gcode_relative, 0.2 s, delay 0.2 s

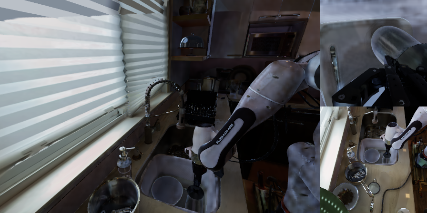R 371 -3 189, -3 14 -99, -7 99 15, 5. Camera 322 528 836, 40 -84 -37, -90 -43 0

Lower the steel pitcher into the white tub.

G91 G1 X0.1 Y0.0 Z-2.8 A0.0 B0.0 C0.0 S0.0
